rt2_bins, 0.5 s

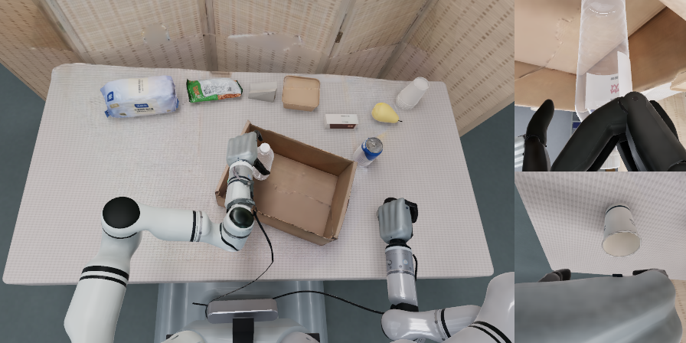R 314 -433 150, 13 -63 -77, 98 20 0, 81, tips -3 87 133, -11 152 143, -18 80 87, -32 84 75, -49 86 65. L 484 -45 157, 15 -75 -64, 98 20 0, 95, tips 25 72 138, 40 154 144, 31 82 79, 47 86 69, 60 82 57. Camera 148 4 969, 33 -4 -94, 2 -100 4

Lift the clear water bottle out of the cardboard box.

0 128 128 128 128 128 128 36 128 128 128 128 128 128 128 128 128 128 128 128 128 128 128 129 128 129 128 126 128 178 125 140 120 130 112 129 128 128 128 128 128 128 128 128 128
